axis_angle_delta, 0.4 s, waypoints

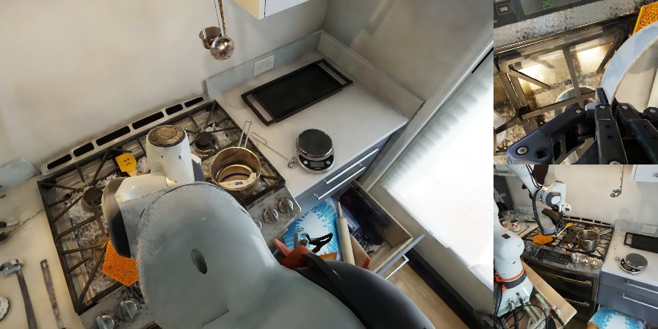R 433 173 177, -2 17 -99, -11 98 17, 4. Camera 99 36 903, 53 -12 -84, -22 -97 0

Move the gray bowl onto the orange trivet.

position: -1.9 6.6 -2.4; rotation: 0.34 -0.02 0.94 3.9; gripper: 0.0
